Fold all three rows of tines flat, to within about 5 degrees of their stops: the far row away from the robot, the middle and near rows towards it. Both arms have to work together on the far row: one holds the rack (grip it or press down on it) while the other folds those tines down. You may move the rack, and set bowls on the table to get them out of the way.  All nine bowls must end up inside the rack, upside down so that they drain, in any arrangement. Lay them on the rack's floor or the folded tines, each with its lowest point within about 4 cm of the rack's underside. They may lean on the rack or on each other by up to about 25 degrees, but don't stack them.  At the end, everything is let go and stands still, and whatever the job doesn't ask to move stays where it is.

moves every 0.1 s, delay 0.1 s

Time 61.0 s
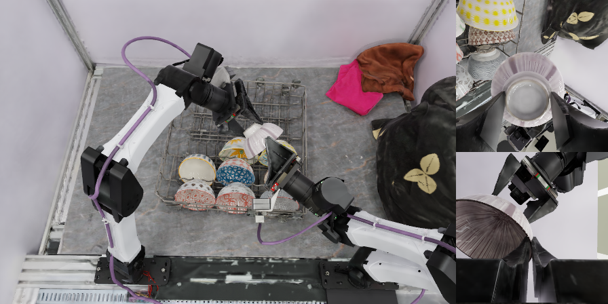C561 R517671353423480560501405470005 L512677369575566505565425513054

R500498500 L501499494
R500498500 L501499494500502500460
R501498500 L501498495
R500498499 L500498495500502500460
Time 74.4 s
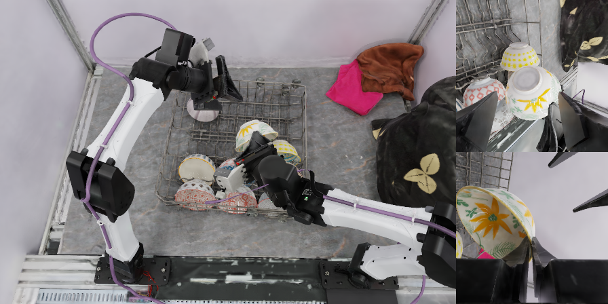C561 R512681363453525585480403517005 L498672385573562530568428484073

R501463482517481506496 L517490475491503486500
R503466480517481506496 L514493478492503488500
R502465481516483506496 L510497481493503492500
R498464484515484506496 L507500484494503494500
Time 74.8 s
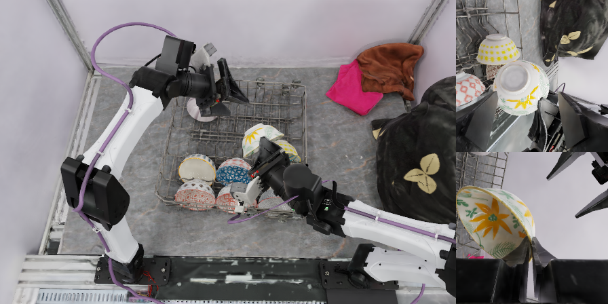C561 R516680358441519579477403506005 L502669381579554527559420488073

R497465486514486506496 L505501486495503496500
R497468488513488506496 L503503487496503497500
R497469488512489506496 L503503487496503498500
R497469488511490507496 L502504486496503498500
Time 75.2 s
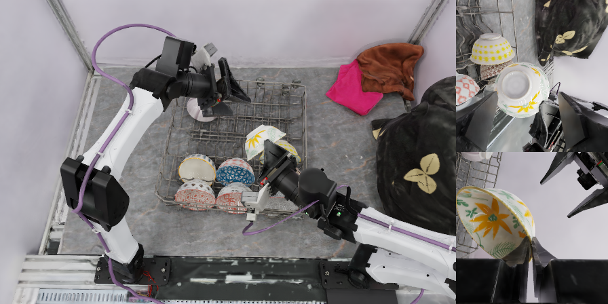C561 R518678355434515573476403498005 L503669380581553527557419488073

R498468489511490507496 L502503488496503499500
R498469490511491507496 L501502491497502499500
R497470493510493507496 L501500496
R495472494509494507496 L500501498
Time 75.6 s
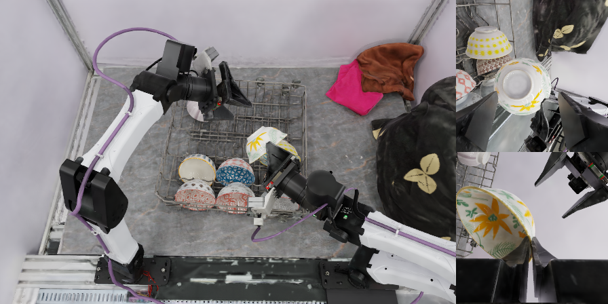C561 R519677353429513570476403493005 L504669377582552523555417489073

R495472495508496507496
R496472496508496508496
R496471497508497508496
R497473497507497508496
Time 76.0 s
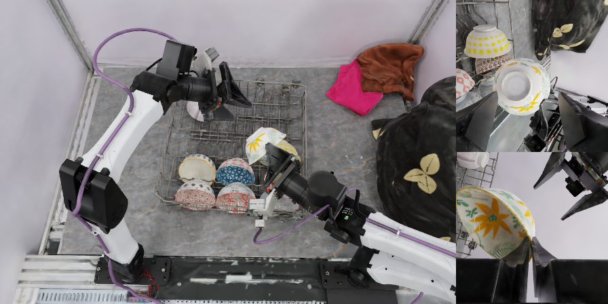C561 R518677352428512568476403491005 L504669377582552523555417489073

R498477498506499506496
R499483499504499505496
R499488500502500503496
R499493500
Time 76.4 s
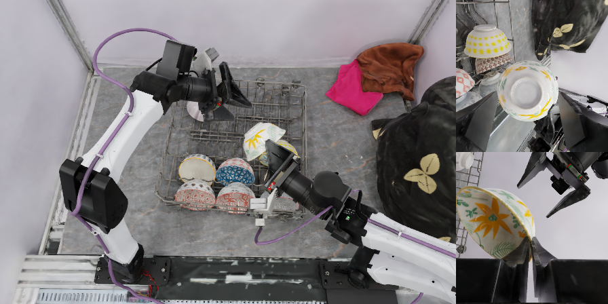C561 R518672352426504567481403486005 L504669377582552523555417490073

R499496501
R499497501
R499497501
R499497501
R499497501
R500498501
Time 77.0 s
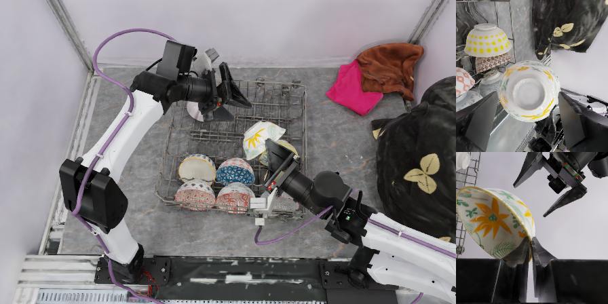C561 R518671352426503567482403485005 L504669377582552522555417490073

R500500500
R500503500
R500504500
R500503500
R500503500 L508504493499501501506
R500503500 L515508487498502501506
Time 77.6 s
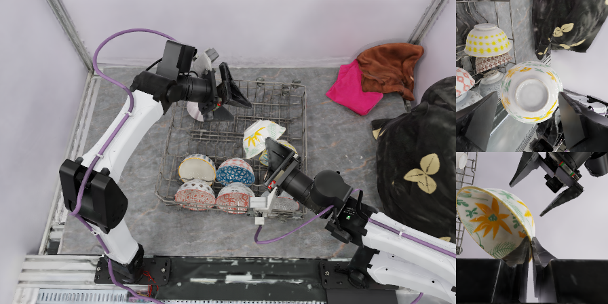C561 R517670352426503567483403485005 L504669377582552522555417490073

R500502500 L517509485498502501505
L515510486498502501500
L511506492499501501500
L506502497
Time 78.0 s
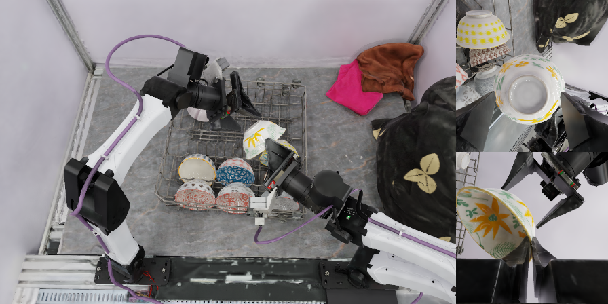C561 R517670352426504567482403485005 L509673371582555516556418491078

L506502497
L505504498501500500500
L506505497501501500500
L505503498
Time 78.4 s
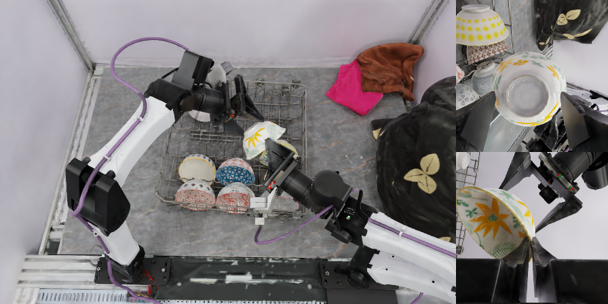C561 R517671352426504567482403485005 L511674369582556515557418492078

L505503498501501500500
L505504498
L504503500
L502503501
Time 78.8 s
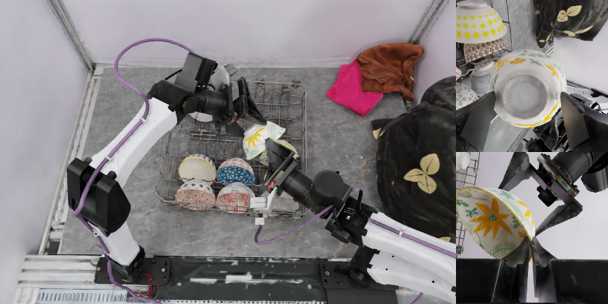C561 R518671352426504567482403485005 L513674367582556513557418491078

L502502502501500500487
L502502502501500499487
L502501501501501499489
R499498500 L503501499
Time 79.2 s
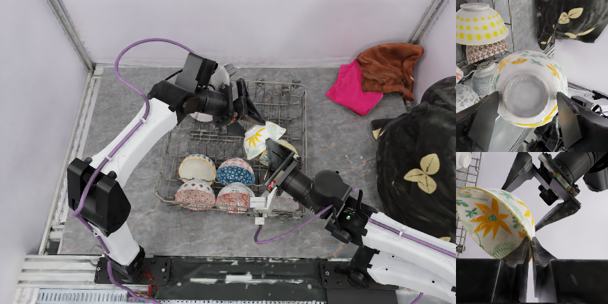C561 R518671352426504568481403486005 L512675368581556515558419491068

R499498499 L502501499
R499498499 L502501499
R499498499 L502501499
R499498499 L502501498499501499487
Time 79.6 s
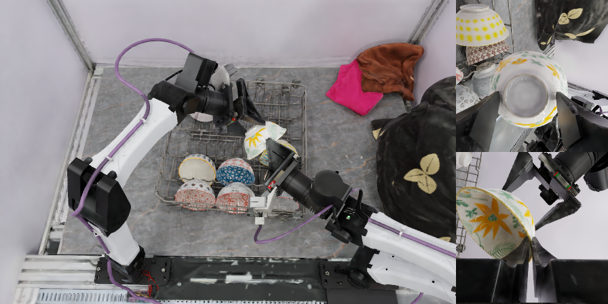C561 R518671352427505568481403486005 L513675368581556515558419491067

R499498499 L502501498499501499487
R498498499 L501501498499501500489
R498497499 L501501496498501500493
R498497499 L501501496498501500493
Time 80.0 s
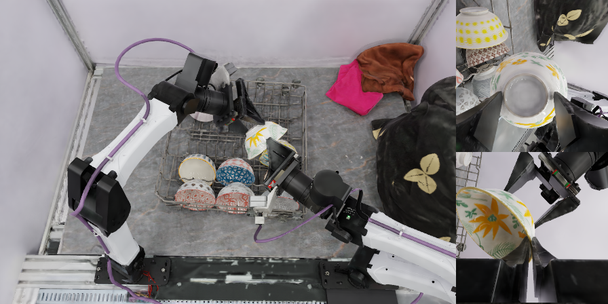C561 R518671352427505568481403487005 L513675369582555516557418490062

R498498499 L501501496498501500493
R498498498 L501501496498501500460
R498498499 L501501496
R498498499 L500500497
R498498499 L499500498
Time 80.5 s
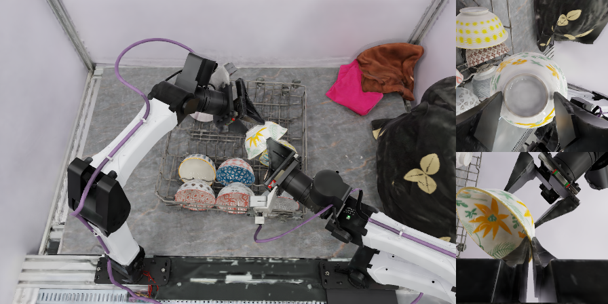C561 R518671352427505568481403487005 L513675369582555516557418490061

R498498498 L499499498
R498498498 L499499499
R498498499 L499499499
R499499499
hold
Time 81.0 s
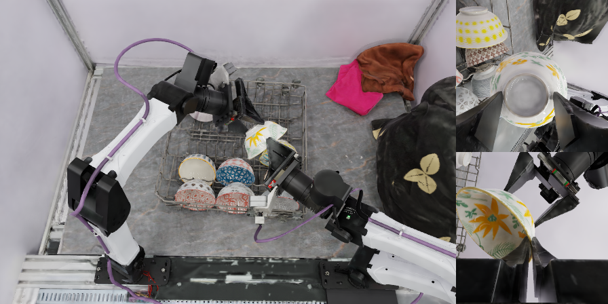C561 R518671353427504568482403486005 L512675369582555515557418490060

hold
hold
hold
hold
L501502498
